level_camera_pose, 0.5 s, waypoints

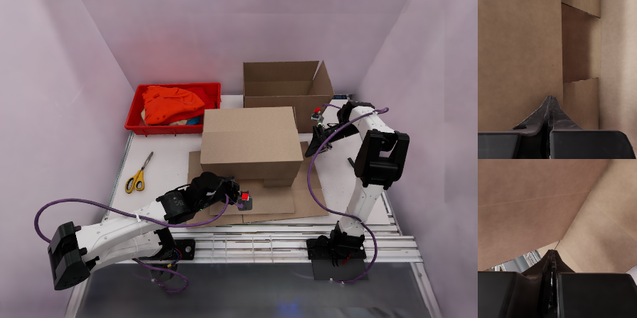R 256 739 461, -80 59 -3, 55 77 33, 0. L -41 701 332, 66 50 55, 0 74 -67, 0. Camera 855, -2 86 51, 100 2 0
R564685365420559497555577533000 L490675333566550555500574433000

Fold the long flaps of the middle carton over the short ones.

R563683364418556491554582519000 L490674335568548555501575434000
